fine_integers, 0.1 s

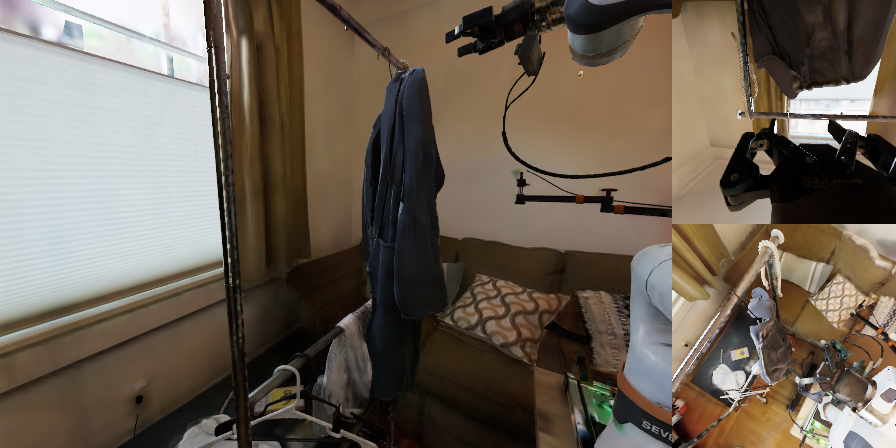R 413 -146 1132, 99 -10 -11, 11 99 2, 85. Camera 226 615 817, 56 -81 -17, -82 -57 0
41338,-14560,113212,1038,16794,-633,8460

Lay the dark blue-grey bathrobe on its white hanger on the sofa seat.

44695,-15498,114420,817,16262,-706,8460
